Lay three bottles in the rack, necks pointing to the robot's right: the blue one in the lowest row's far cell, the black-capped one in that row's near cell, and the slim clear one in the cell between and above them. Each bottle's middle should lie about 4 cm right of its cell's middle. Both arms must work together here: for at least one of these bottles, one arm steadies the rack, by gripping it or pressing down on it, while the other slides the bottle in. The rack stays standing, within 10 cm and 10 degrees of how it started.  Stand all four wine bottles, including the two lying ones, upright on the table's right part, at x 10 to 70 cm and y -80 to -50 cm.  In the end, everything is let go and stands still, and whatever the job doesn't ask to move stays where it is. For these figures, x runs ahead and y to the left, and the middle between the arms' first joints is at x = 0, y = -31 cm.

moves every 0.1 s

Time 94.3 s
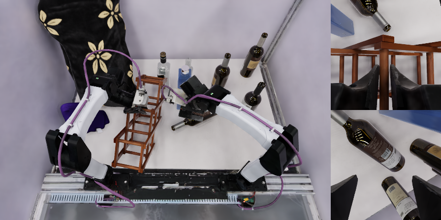C560 R531696365485588546522458588084 L475690356580560494482516403012

R508518507493479484500
R508520507493479484500
R508524507492478483500
R509528507491479483500
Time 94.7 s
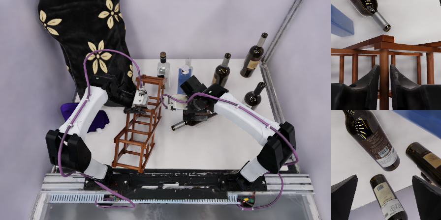C560 R533699366489591539499460592084 L475690356580560494482516403012

R510533506491479482500
R510536505490479481500
R509536504491479482500
R507529505492484486500
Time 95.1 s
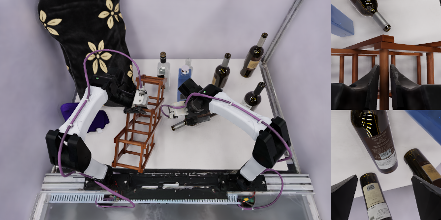C560 R535707366496595531476469592084 L475690356580560494482516403012

R507526505493487488500
R505523506494489489500
R506523505494491490500
R506524504494492490500
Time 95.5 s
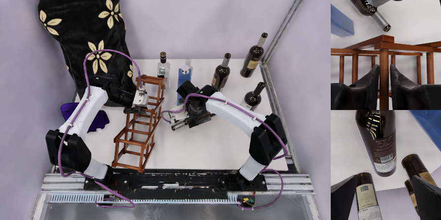C560 R536711367500596527465474590084 L475690356580560494482516403012

R506521504495494492500
R506519504496495492500
R506519504496496493500
R506520504496497493500
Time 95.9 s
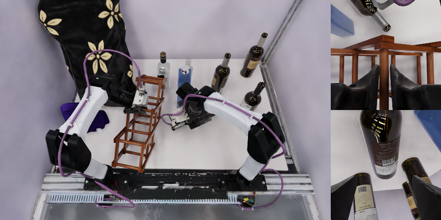C560 R536714366502597525459478589084 L475690356580560494482516403012

R505518504496498493500
R505515504497499494500
R505512505498499495500
R505510505499499496500
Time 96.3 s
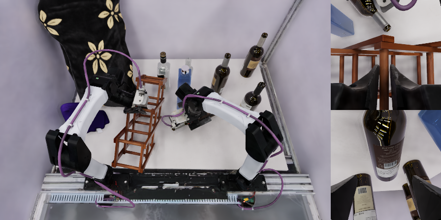C560 R536715366504597523458481589084 L475690356580560494482516403012

R505509505499500496500
R505509505499500496500
R504508504499500497500
R503506504
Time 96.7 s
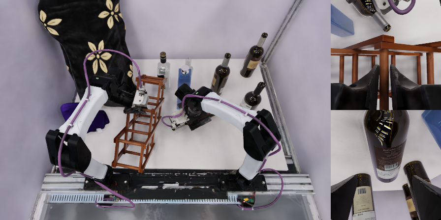C560 R537718367506597522457483589084 L475690356580560494482516403012

R502502503
hold
hold
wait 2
R497510508501501501500
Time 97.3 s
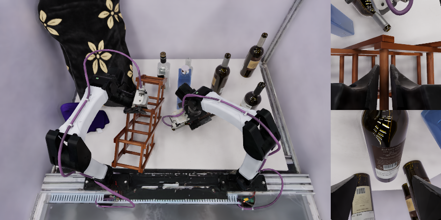C560 R538718367506597523457482588084 L475690356580560494482516403012

R494519516503501503500
R495532520503501503500
R497537520503500502500
R496529517503500502500
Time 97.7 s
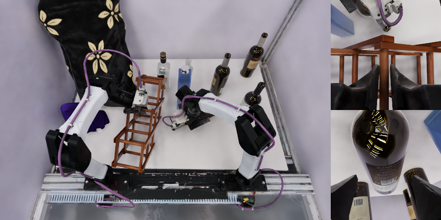C560 R538728371507597522458483589084 L475690356580560494482516403012

R495524514503499503500
R495518512503499503500
R497516509502499502500
R498515507
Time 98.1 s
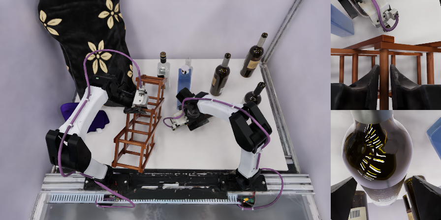C560 R538735373507597523458482589084 L475690356580560494482516403012

R497512506
R498509505501500501500
R499507503
R500507502500500500500
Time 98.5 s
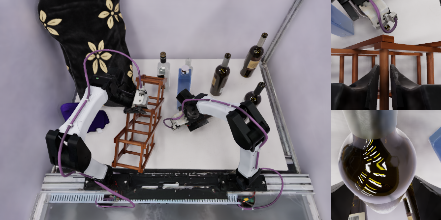C560 R539738374507597523458482589084 L475690356580560494482516403012

R501508500499501500500
R502508500
R501506500
R501503500
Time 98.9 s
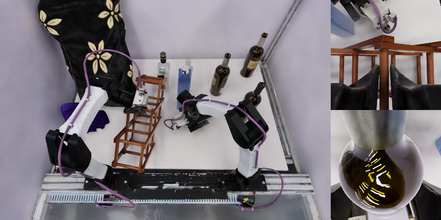C560 R539740374507597522458483589084 L475690356580560494482516403012

hold
hold
hold
hold
hold
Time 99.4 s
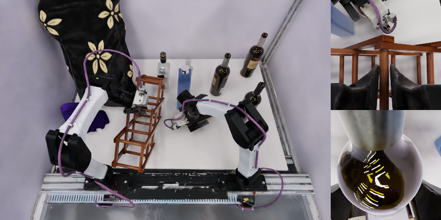C560 R539740374507597523458482589084 L475690356580560494482516403012

R499501499499500500460
R499501499499500500460
R499500500499500500460
R499500500499500500460
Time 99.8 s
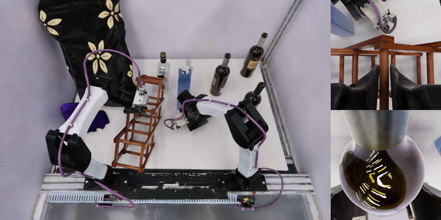C560 R539740374507597522458483589074 L475690356580560494482516403012

R499500500499500500460
hold
hold
hold
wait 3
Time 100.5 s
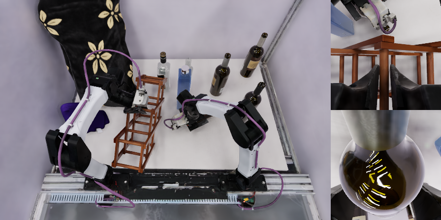C560 R539740374508597522458483589074 L475690356580560494482516403012

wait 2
R500493506504500500490
R499486511507500500490
R502477506505500499490
R505468502503500497490
R505449500503501499490
R504430501505502501490
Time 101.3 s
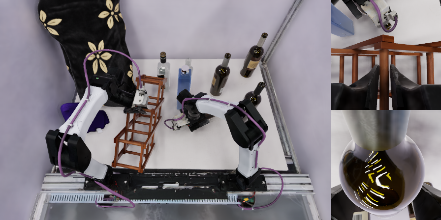C560 R541738372511598517457489590074 L475690356580560494482516403012

R499413504511505509490
R499422505513505509490
R499419503515507513490
R501421503516510516490
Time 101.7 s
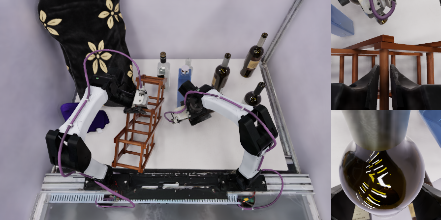C560 R540721372505597522461481590074 L475690356580560494482516403012

R500417504518512521490
R500429507517510518490
R499426509519510520490
R498427510519511522490
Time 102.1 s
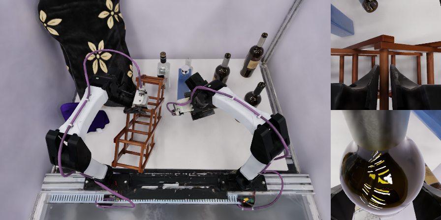C560 R540707373494595530473470591074 L475690356580560494482516403012

R499425511520512524490
R500418513523513527490
R498429513521510522490
R499430514522510523490
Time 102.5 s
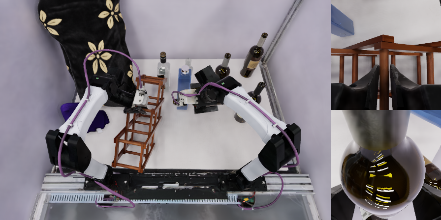C560 R542695374483591539488459590074 L475690356580560494482516403012

R498431517523511524490
R500428521524513527490
R501421525528514530490
R497428524526510525490
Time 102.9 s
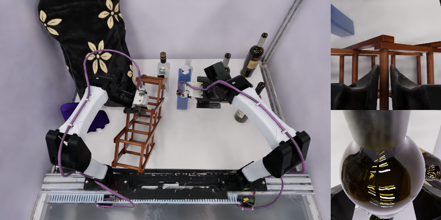C560 R545688376476585547506453588074 L475690356580560494482516403012

R496428526528510525490
R495428528528511526490
R497427532530513529490
R496432528528511524490
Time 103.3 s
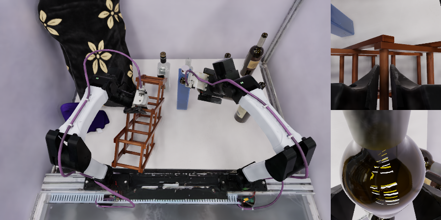C560 R546681380470576558523447582074 L475690356580560494482516403012

R497433528529511525490
R497438528529512525490
R500440531529515527490
R502441532530516528490
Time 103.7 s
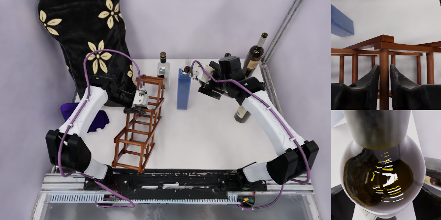C560 R547677386468566567541445573074 L475690356580560494482516403012

R501439532532517529490
R502440530533518529490
R503439528534519529490
R506440526534520529490
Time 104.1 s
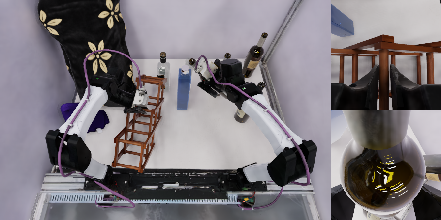C560 R548680391469556577560449561074 L475690356580560494482516403012

R509440524535521529490
R511441521535522529490
R513441519535523528490
R515440516535524528490
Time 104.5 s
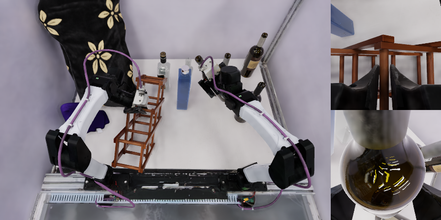C560 R551685394478546586577454544074 L475690356580560494482516403012

R515440514535524528490
R516441511534524528490
R516442508534524528490
R517442506533525528490
